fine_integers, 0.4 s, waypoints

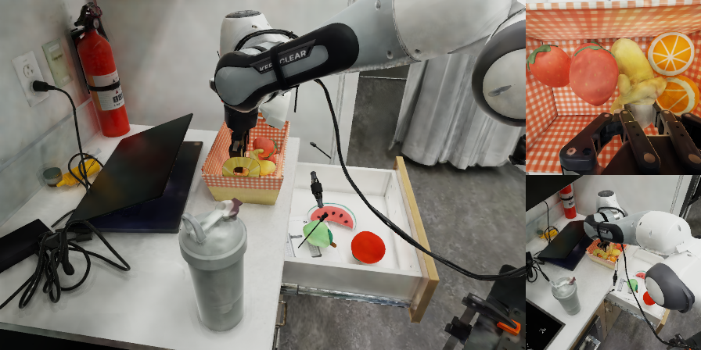R 764 19 58, 7 0 -100, -55 84 -4, 30. Camera 246 522 551, 53 -61 -59, -75 -67 1
76357,1909,5841,-8805,29498,-314,2967

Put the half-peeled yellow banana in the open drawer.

74367,1935,17731,-8742,29493,-304,39
